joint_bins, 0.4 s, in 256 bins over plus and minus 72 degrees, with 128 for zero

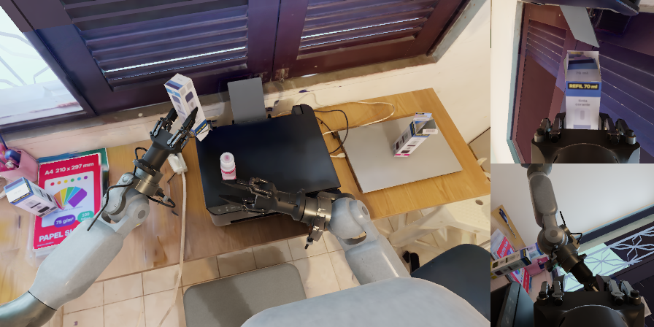R joints 105 -61 -151 122 -20 38 -34, 388 2 289, 40 91 11, 30 -24 92, 53. L joints 14 -37 37 -99 103 24 -9, 602 48 343, 67 -69 27, 74 62 -25, 50. Camera 118 13 985, 42 -10 -90, -22 -97 0

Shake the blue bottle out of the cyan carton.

130 128 127 128 128 127 127 150 130 127 124 129 132 126 125 129
